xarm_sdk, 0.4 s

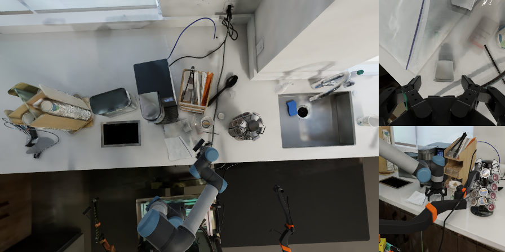R 459 -220 54, 5 13 -99, 72 -69 -5, 80. Camera 547 -138 1470, 6 0 -100, -7 -100 0
arm.set_servo_cartesian([459.3, -219.9, 54.3, -176.9, -7.6, 45.8])
arm.set_gripper_position(800)

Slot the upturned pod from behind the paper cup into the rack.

arm.set_servo_cartesian([452.8, -221.5, 26.2, -174.4, -34.0, 44.1])
arm.set_gripper_position(798)
